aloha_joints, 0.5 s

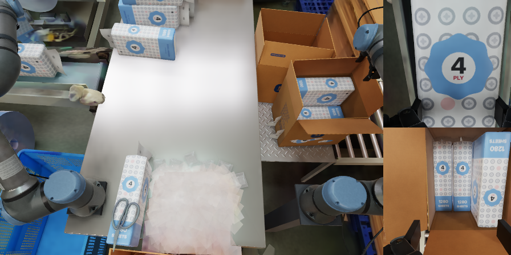R joints -92 -89 -100 -81 90 -96, 475 -624 588, -1 0 -100, 100 5 -1, 88. L joints 115 -48 57 -99 -90 116, 646 916 480, -1 -1 -100, -100 5 1, 74. Camera -201 27 1415, 44 2 -90, 3 -100 -1
[2.001, -0.838, 0.997, -1.721, -1.573, 2.029, 0.85, -1.600, -1.553, -1.745, -1.422, 1.573, -1.669, 1.00]

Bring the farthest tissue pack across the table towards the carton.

[1.947, -0.863, 1.010, -1.716, -1.572, 1.975, 0.38, -1.600, -1.553, -1.745, -1.422, 1.573, -1.669, 1.00]
